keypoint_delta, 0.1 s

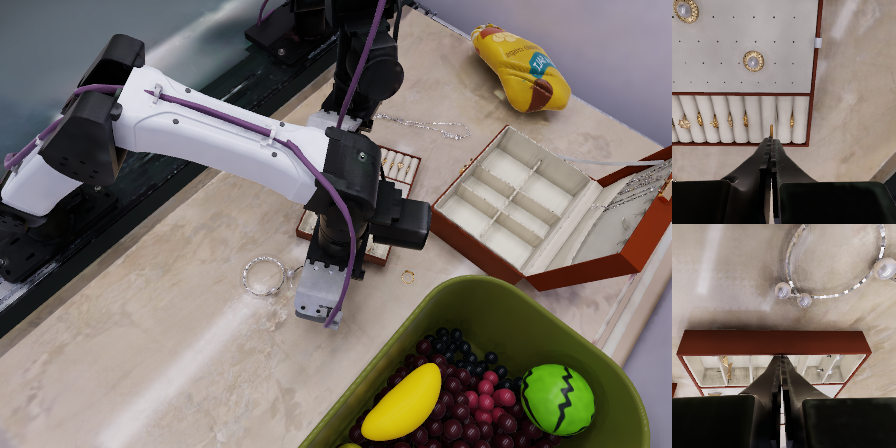R 21 609 273, -5 100 2, -97 -5 24, 0. L 41 576 447, -6 96 -29, -94 4 35, 1. Camera 645, 2 89 45, 100 -2 0

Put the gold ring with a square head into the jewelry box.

R500513498495500499495500499 L542466488523497483517498495
